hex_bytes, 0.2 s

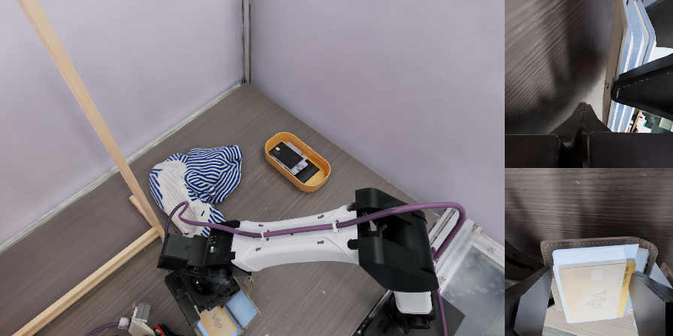R -95 721 113, -31 94 -14, 74 33 59, 64. L -87 742 56, 61 47 64, 35 -88 31, 0. Camera 759, 0 84 54, 100 0 0

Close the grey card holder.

80080080080080080056B8047FE7FB7F4806812FEC
